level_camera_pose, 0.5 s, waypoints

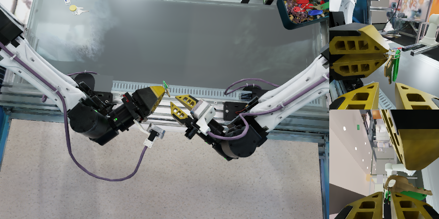R -12 505 152, 81 -5 58, 3 100 4, 5. L 29 529 129, -75 1 66, 66 -6 75, 15. Camera 752, 0 98 20, 100 0 0
R497626288581495558503600504005 L507632282425501566566494575015

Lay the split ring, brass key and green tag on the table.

R497628288581496558502600505000 L507631283424500565565497576016
